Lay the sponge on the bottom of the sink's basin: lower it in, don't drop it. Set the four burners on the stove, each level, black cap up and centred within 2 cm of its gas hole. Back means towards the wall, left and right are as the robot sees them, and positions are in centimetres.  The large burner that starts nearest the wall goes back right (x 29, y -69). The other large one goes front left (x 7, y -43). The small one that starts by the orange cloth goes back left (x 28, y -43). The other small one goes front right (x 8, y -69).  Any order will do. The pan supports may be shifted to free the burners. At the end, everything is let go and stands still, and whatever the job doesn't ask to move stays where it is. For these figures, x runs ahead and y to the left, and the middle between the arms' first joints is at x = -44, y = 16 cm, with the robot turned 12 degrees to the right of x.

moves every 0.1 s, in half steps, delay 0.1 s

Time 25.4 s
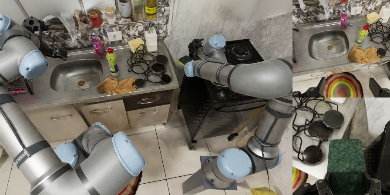C557 R567717458475590536582500557066 L398639395500588547600501497087

R243456447503404508490
R292464452505422507490
R278458437505416510490
R286456428506418511490
R292456421506420511490
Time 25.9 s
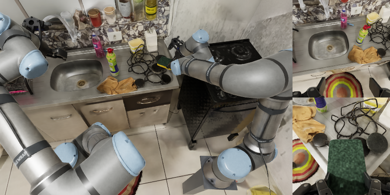C557 R532711452458588523550501587066 L398639395500588547600501497087

R317458424506428511490
R359468437505444510490
R408480456503462505490
R446490474502478504490
R472498486502488501490
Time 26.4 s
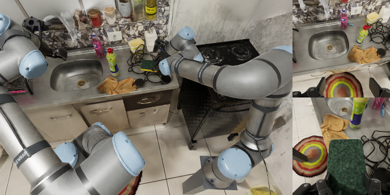C557 R508705443448585510520500598066 L398639395500588547600501497087

R487502494
R494504498
R498504499
R500504500
R500504500
